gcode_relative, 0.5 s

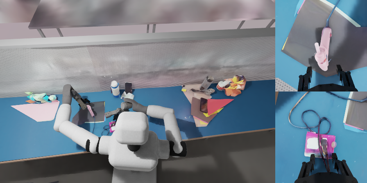R 284 197 101, -21 44 -87, 91 42 -1, 40. L 430 486 101, -2 -25 -97, -67 72 -17, 58. Camera -181 -12 1388, 52 2 -85, 5 -100 1

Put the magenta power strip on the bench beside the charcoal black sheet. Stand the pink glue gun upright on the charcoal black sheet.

T1 G91 G1 X3.5 Y-7.5 Z23.1 A0.0 B0.0 C0.0 S40.0
T2 G91 G1 X1.2 Y5.4 Z21.0 A0.0 B-2.9 C0.2 S57.6
